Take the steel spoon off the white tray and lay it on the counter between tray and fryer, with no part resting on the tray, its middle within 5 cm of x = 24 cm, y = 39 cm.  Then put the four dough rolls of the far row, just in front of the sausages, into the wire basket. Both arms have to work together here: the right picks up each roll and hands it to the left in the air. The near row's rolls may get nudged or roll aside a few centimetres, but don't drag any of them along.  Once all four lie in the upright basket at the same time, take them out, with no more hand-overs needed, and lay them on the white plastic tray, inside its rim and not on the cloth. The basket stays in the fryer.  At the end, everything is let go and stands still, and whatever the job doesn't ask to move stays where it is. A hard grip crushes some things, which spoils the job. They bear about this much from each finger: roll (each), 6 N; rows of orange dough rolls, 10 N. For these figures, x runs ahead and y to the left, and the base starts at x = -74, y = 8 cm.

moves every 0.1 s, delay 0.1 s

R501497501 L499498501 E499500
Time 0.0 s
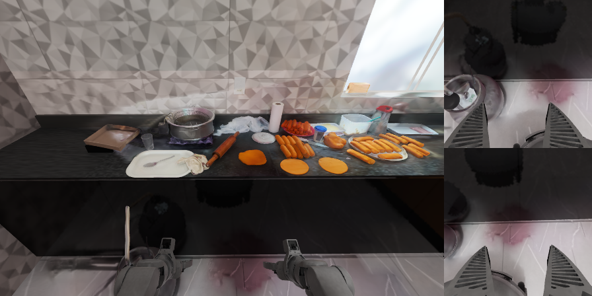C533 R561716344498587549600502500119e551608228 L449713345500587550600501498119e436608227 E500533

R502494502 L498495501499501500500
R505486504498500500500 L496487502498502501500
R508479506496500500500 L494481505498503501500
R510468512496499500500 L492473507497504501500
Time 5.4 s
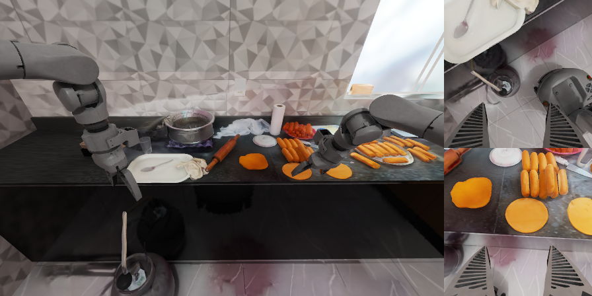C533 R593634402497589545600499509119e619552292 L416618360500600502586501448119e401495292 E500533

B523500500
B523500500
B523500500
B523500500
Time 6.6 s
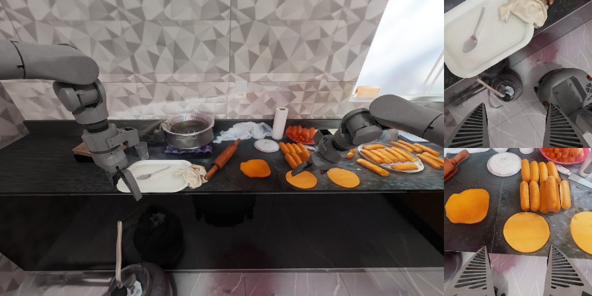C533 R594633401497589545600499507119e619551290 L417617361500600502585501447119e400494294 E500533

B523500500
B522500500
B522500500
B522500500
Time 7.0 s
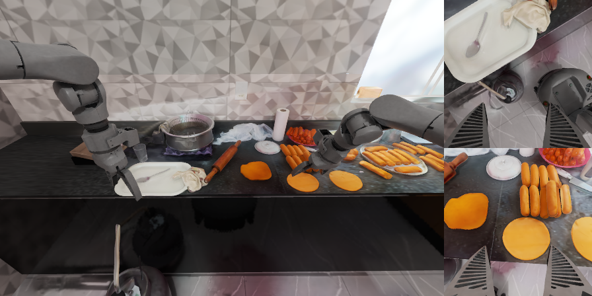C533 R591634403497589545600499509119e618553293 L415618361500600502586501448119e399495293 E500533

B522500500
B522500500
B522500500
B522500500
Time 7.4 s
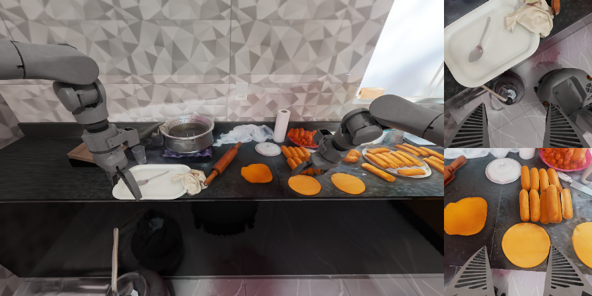C533 R593633395497589545600499508119e619551285 L416617354500600502585501448119e401494286 E500533

B523500500
B523500500
B523500500
B523501500
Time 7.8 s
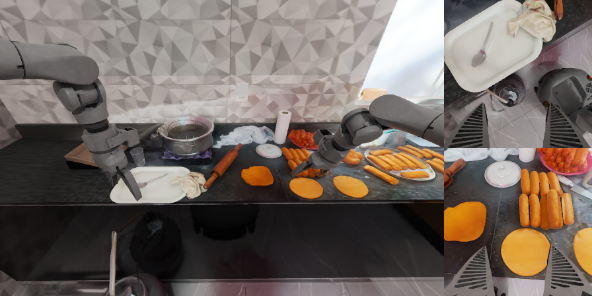C533 R593636400497589545600499508119e619554290 L417620359500600502585501448119e401497291 E500533

B522501500
B522501500
B522501500
B522501500
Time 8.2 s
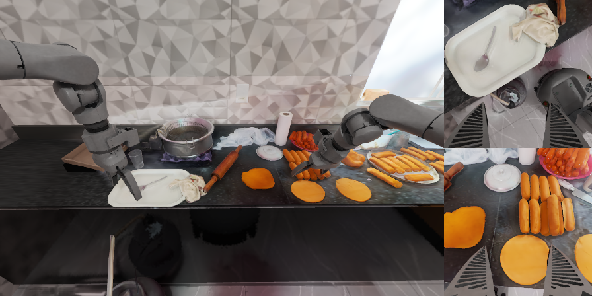C534 R594635401497589545600499509119e621553290 L418619358500600502586501449119e402496291 E500533

B523501500
B523501500
B523501500
B523501500
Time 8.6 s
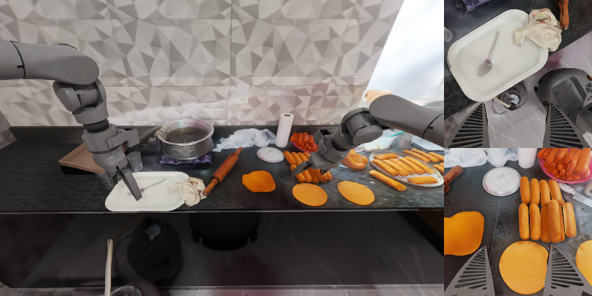C532 R591631409496589545600499509119e617549298 L414615365500600502586501449119e399492298 E500533

B522501500
B522501500
B522501500
B522501500
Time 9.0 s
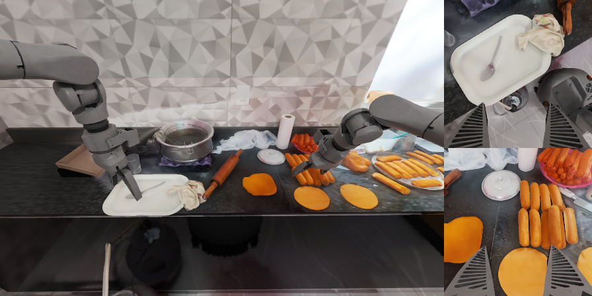C533 R594632402497589545600499507119e619550291 L417616362500600502585501448119e400493294 E500533

B522501500
B522501500
B523501500
B523501500
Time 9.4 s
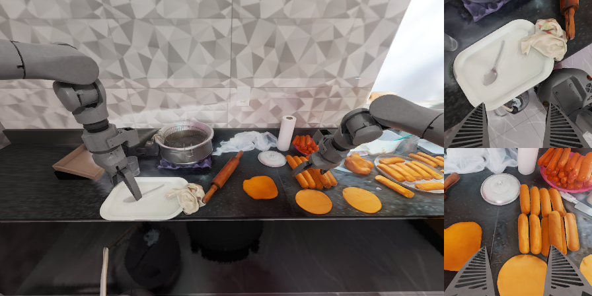C533 R592634400497589545600499507119e617552289 L415618360500600502585501447119e399495292 E500533

B523501500
B523501500
B522501500
B522501500
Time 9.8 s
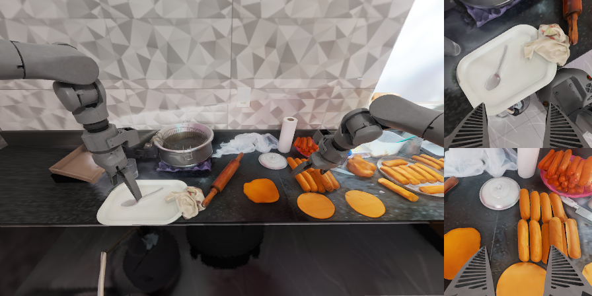C533 R595634403497589545600499509119e621552293 L418618360500600502586501449119e403495293 E500533

B522501500
B522501500
B522501500
B523501500
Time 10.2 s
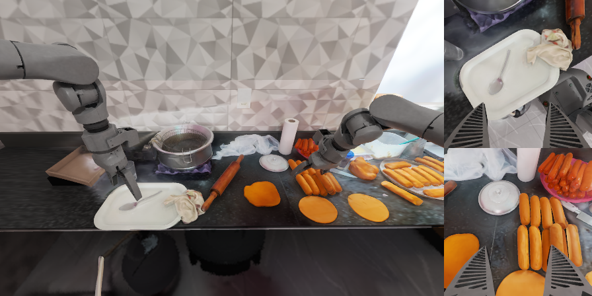C534 R593635399497589545600499507119e618553288 L416619359500600502585501447119e400496292 E500533

B523501500
B523501500
B523501500
B522501500
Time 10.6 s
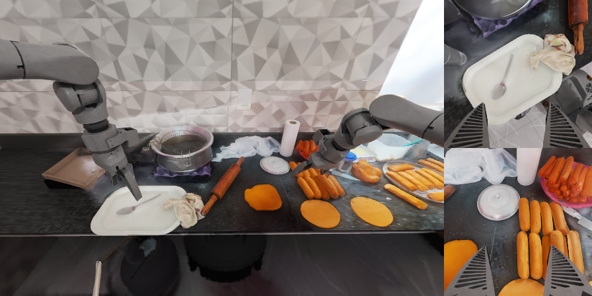C533 R594634401497589545600499508119e619552290 L417618360500600502585501448119e401495293 E500533

B522501500
B522501500
B522501500
B522501500
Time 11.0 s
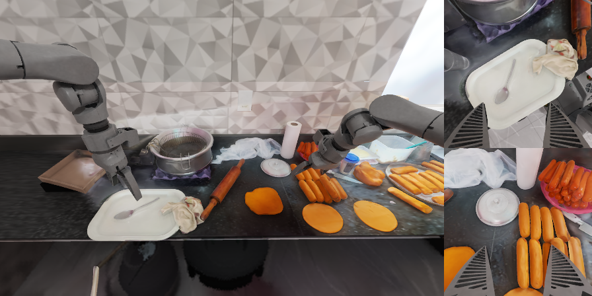C533 R595633401497589545600499508119e620551290 L418617360500600502585501448119e402494292 E500533

B523501500
B523501500
B523501500
B523501500
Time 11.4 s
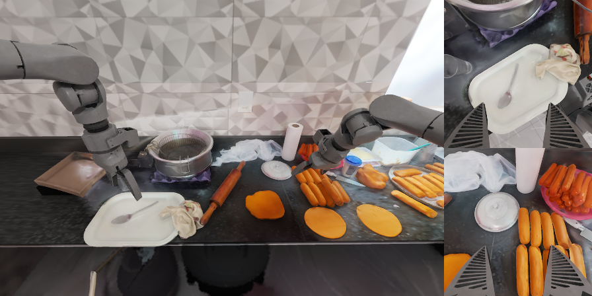C533 R593637406497589545600499508119e618555295 L416621364500600502585501448119e400498297 E500533

B522501500
B522501500
B522501500
B517501500
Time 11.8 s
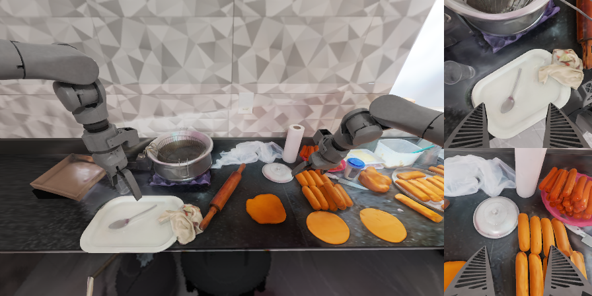C533 R598630397498589545600499507119e622548286 L421614358500600502585501447119e404491291 E500533

B512501500
B508501500
B505501500
hold
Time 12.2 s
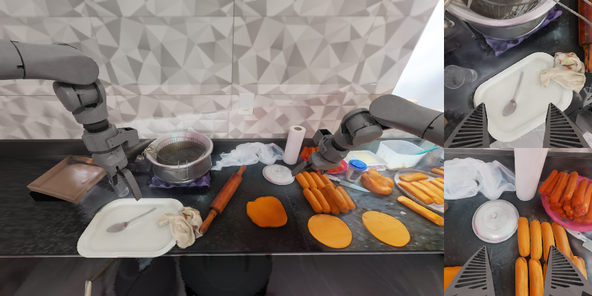C533 R595633399497589545600499508119e622552288 L419617357500600502586501448119e403494289 E500533

hold
hold
hold
R500500500500500500460 L499505500501502499460
R500500500500500500460 L498510499501504499460
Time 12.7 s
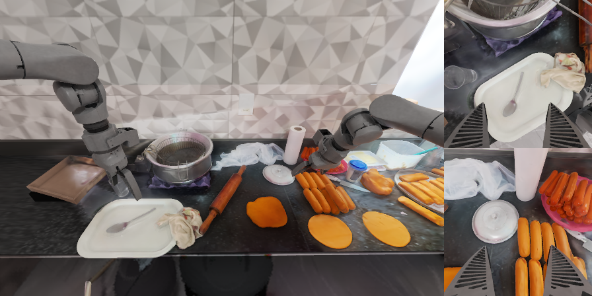C533 R595633399497589545600499508110e622552288 L419618357500600502585501448110e403495289 E500533

R500500500500500500460 L496523496503508497460
R500500500500500500465 L495532495505511495460e482509484
R500500500500500500473 L496540492506514493460e477515479
R500500501500500500494 L497539497508516492480
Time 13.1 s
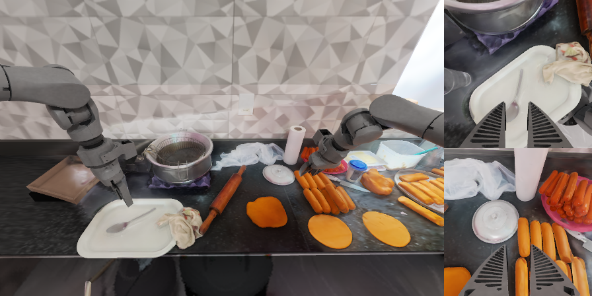C533 R595633399497589545600499509042e622552288 L416629355504600506578501438036e397498285 E500533

L499536495506513493500
L500530494505510494500
L500519496503506497500
L501510496501503498500
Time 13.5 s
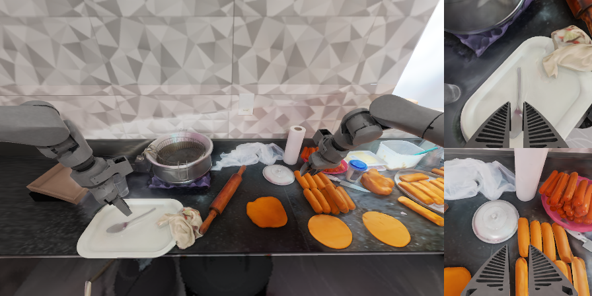C533 R595633399497589545600499509038e622552288 L414641354513598514567502425024e391505278 E500533

L501504498
L500503497
L500502498
L500501498
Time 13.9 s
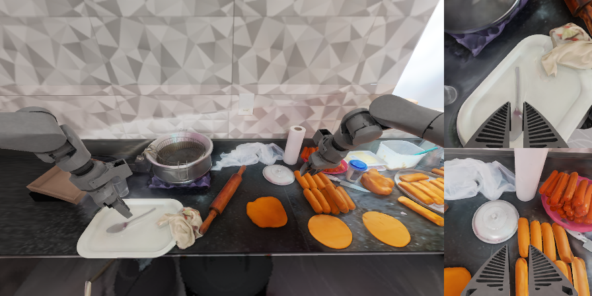C533 R595633399497589545600499508038e622552288 L415643353515598514565501424024e390506277 E500533

L501501499
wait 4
L501503500
L501506501
L503513503
L504518504
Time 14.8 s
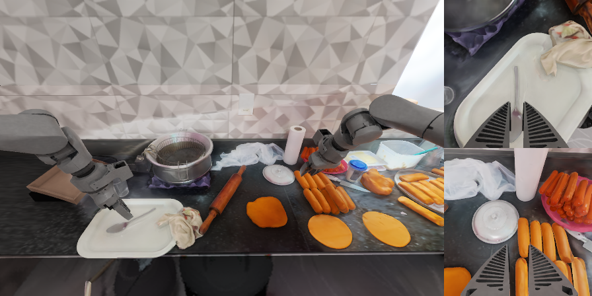C533 R595633399497589545600499508038e622552289 L415644353515598514565501424024e390507278 E500533

L504520502
L503520501
L502515501
L501510500
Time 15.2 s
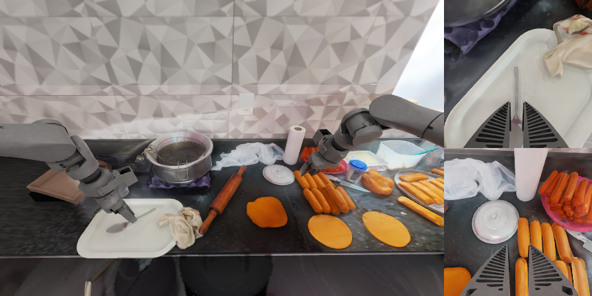C533 R595633399497589545600499508038e622552289 L416651354515598514565501424024e391510282 E500533

L501505501
L500502501
L500500502500498500494
L500499502500498500494e504495503
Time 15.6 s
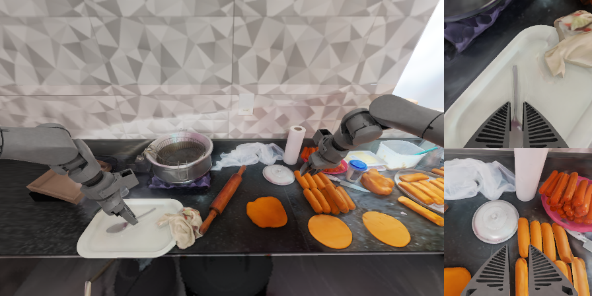C533 R595633399497589545600499508038e622552289 L417653354515598514565501424023e392510283 E500533

L499500500500499500488e504495504
L499498503501500500490
L500498503500500500492
L500498502500500500495
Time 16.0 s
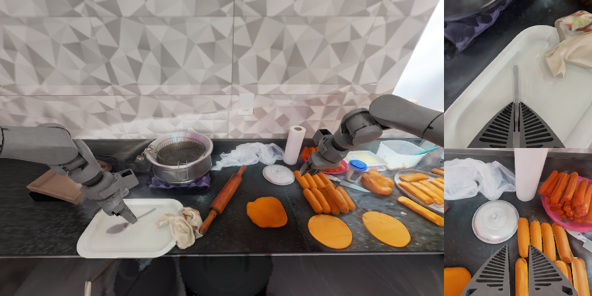C533 R595633399497589545600499509038e622552289 L417653354514598514565501424007e393509283 E500533

L499493499500500500495
L500486498500499500495
L499481499500500500504
L500480499
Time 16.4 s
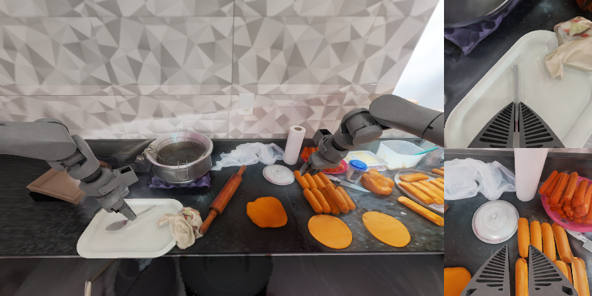C533 R595633399497589545600499509038e622552289 L417650355514598514566502425006e392508282 E500533

L499485500
L499492499
L498498498
L499500498
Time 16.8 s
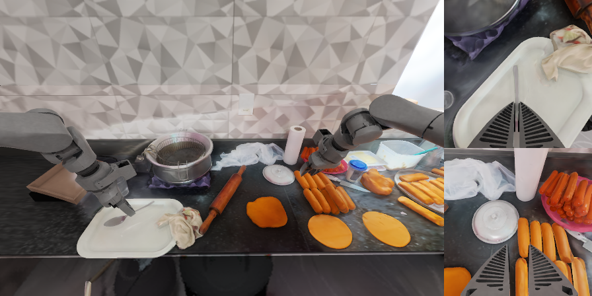C533 R595633399497589545600499509038e622552289 L417644355515598515565501424006e392505280 E500533

L499501498
L499501498
L499501498
hold
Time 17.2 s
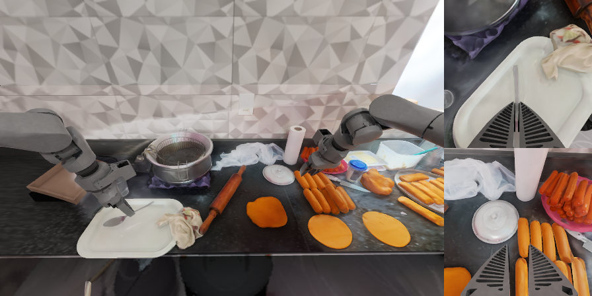C533 R595633399497589545600499509038e622552289 L417644355515598514566501424006e392505280 E500533

hold
hold
hold
R502505504501499500500 L502500504501502500500
R503509509502499500500 L504500508503505501500
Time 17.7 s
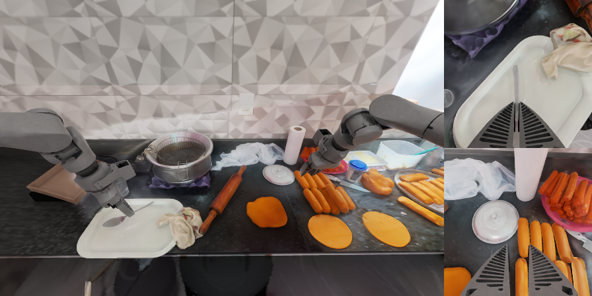C533 R596633400497589545600499509038e621552289 L417644355515598514565502424006e392505280 E500533

R505515513503500500500 L507500518508512503500
R506520514503499501500 L511500526512517504500
R504517510 L516499534515522504500
R502513506501500500500 L517499537516525505500
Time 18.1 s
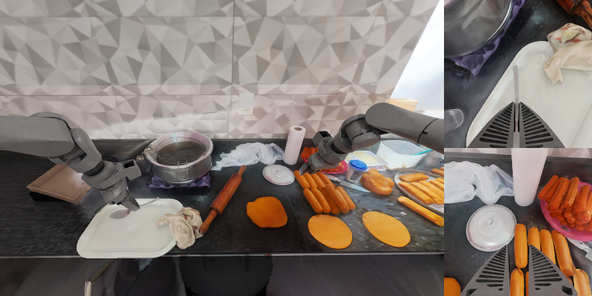C533 R598637405496587549599499511038e621554289 L420644363514596524550514414006e392505281 E500533

R500507503 L519501537517526505500
R500506500 L519501536517526505500
R500504499 L514507532513521504500
R500504499 L511512529510517504500
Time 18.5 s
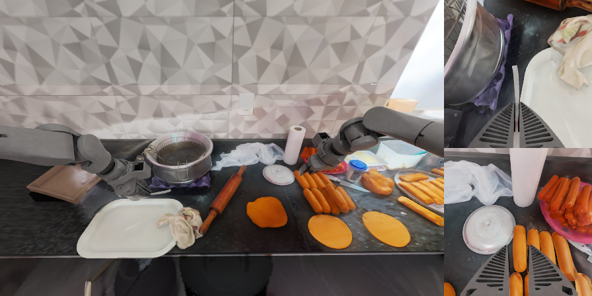C533 R598639407496587550599499511038e620554289 L427643379518589541516538409006e393508283 E500533

R500504499 L506519521506510503500
R500504499 L503523514503505501500
R500503499 L500520507
L499515503
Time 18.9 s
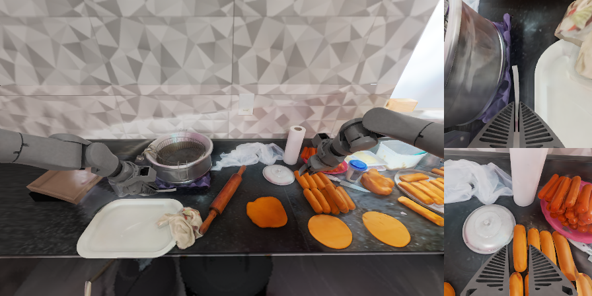C533 R598639406496587550599499510038e620555289 L429649387521586546503546411006e397512290 E500533

L499508502
L500504501
hold
hold
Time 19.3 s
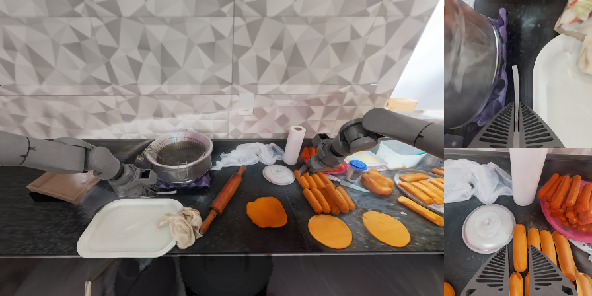C533 R598640406496587550599499510038e620555289 L429652388521587545502546411006e398513292 E500533

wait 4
R500503501 L499500501500500500514
R500507502 L499499501500500501514
R499514504 L498495498500500500510
R499520505 L498491496
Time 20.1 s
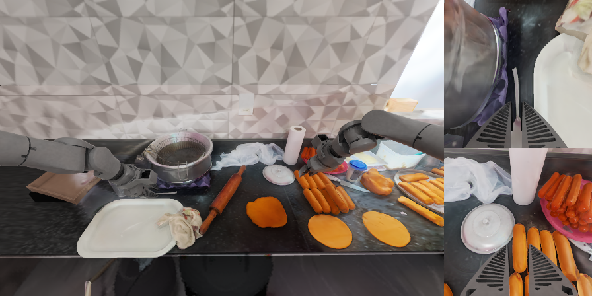C533 R598642407496587550599499510038e620555289 L429651388521587546503546411018e398513291 E500533

R498522504 L494480490
R497522503 L493469487
R497518502 L493453489498501497500
R497514501 L496442492496502495500
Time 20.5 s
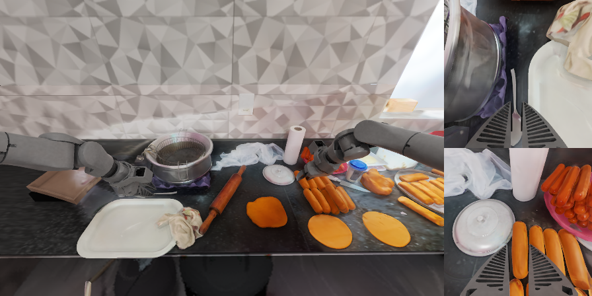C533 R598649408496586550599499510038e618558290 L427644382522587543502544410018e394509285 E500533

R499510499 L499432497495504492500
R500508499 L501427500493504490500
R501505499 L505427503492504489521
R501504499 L507431503492505490521
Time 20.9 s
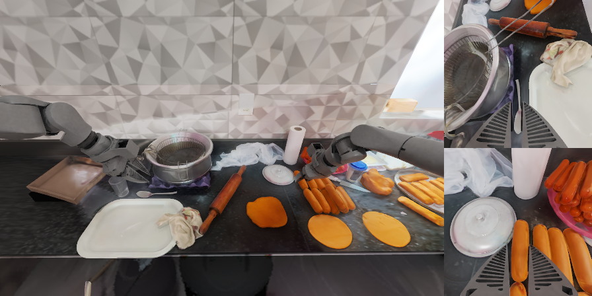C533 R597652409495586550599499511039e617560290 L428622379533588534503536407018e391502277 E500533

R502503499499501500489 L519445504492505492512
R502502499499501500488 L531458505493505493500e517490520
R500502498499500500493 L548476505493505496500e520493524
R499501498 L558488506494504497500
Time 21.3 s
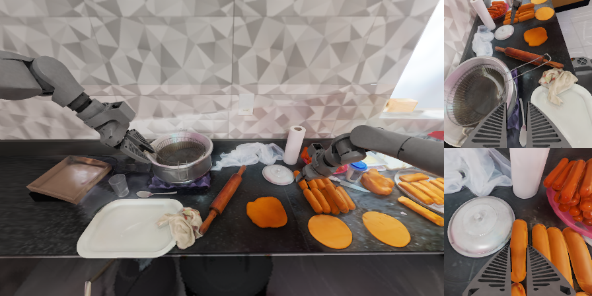C533 R597653409496586550600499510030e616560291 L439596382548585522500525403038e397496283 E500533

R500498498 L564495506494503498500
R500494499 L565494508494503498500
R498483499 L567495510495503499500
R496471502 L567498509496502499500
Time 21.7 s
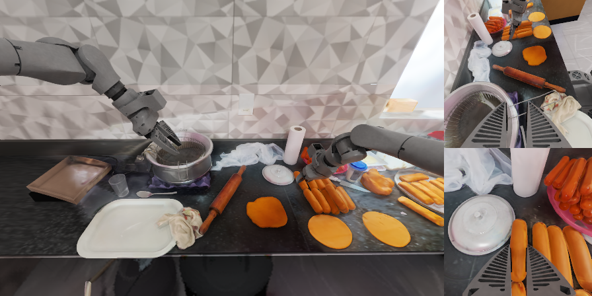C533 R597652407496587549599499510029e617559290 L465591386552584514497518402038e408493293 E500533

R491460505505498498500 L567500510497499499500
R486455506508495495500 L567502511497497499500
R479457505513491490500e513499484 L559503509498496499500e527505517
R474458506517488487500e513503481 L550504508498496500500e522507514
